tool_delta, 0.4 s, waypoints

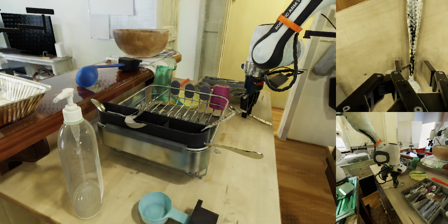R 343 374 766, 0 100 0, -68 -1 -74, 34. Camera 389, 1 44 90, 100 -3 0

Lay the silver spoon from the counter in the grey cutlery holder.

R500500500500500500466
